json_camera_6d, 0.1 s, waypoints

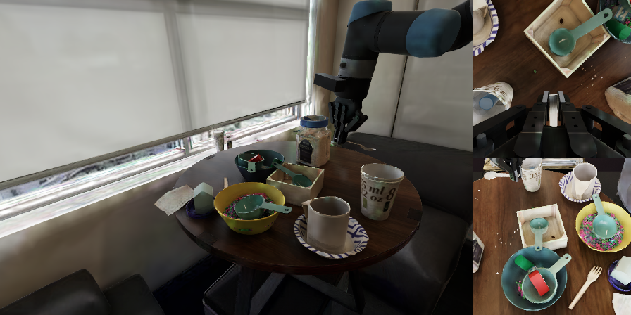R 277 -58 641, -1 88 48, -23 -47 85, 10. Camera 393, -7 -92 -38
{"arm": {"position": [0.277, -0.058, 0.641], "rotation": [-0.973, 0.101, -0.206, -0.229, -0.473, 0.851], "gripper": 0.010}}

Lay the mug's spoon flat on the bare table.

{"arm": {"position": [0.336, -0.032, 0.720], "rotation": [-0.914, 0.332, -0.234, -0.361, -0.399, 0.843], "gripper": 0.000}}
